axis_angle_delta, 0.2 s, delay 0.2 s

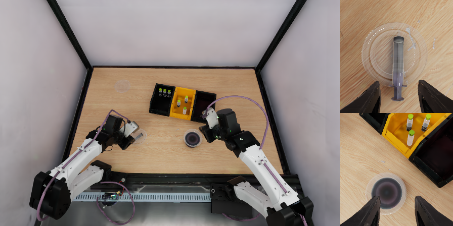R 247 -140 194, 50 45 -74, 65 -76 -1, 37. L 200 215 70, 38 -32 -87, -63 -78 1, 37. Camera -133 -22 968, 49 5 -87, 11 -99 0

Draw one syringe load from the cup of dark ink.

right position: 0.0 0.0 0.0; gripper: 3.6
left position: 0.4 -0.2 0.9; rotation: -0.55 -0.79 -0.27 8.8; gripper: 3.8
